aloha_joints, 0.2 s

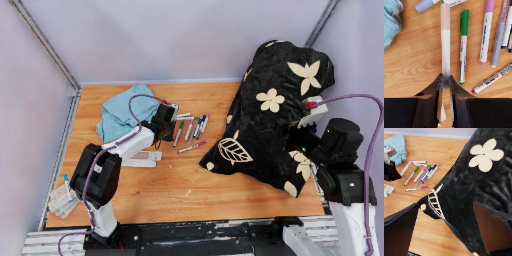R joints 1 51 68 -41 -18 0, 274 -251 333, 86 32 -39, 29 -95 -13, 88. L joints -27 111 73 -18 -6 -8, 407 109 50, 53 -16 -83, -29 -96 0, 12. Camera -34 21 902, 49 -2 -87, -2 -100 1
[-0.477, 1.935, 1.280, -0.314, -0.111, -0.147, 0.13, 0.009, 0.898, 1.194, -0.708, -0.307, -0.001, 1.00]

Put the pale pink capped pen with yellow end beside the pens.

[-0.485, 1.967, 1.235, -0.229, -0.113, -0.137, 0.00, 0.009, 0.898, 1.194, -0.708, -0.307, -0.001, 1.00]
